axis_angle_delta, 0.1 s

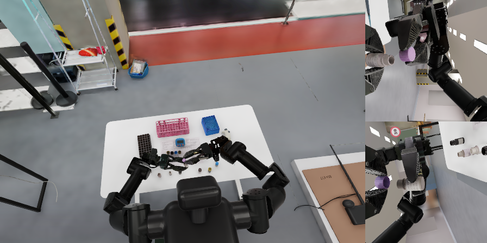R 350 21 243, -28 95 -12, -94 -24 24, 20. L 335 12 189, -31 -95 4, -95 31 0, 21. Camera -100 46 1366, 54 -3 -84, -10 -99 -3

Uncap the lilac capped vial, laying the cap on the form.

right position: 1.3 -0.7 0.4; rotation: -0.15 -0.37 -0.92 9.2; gripper: 0.7
left position: -0.3 0.3 -1.4; rotation: 0.23 0.14 0.96 9.4; gripper: 0.8
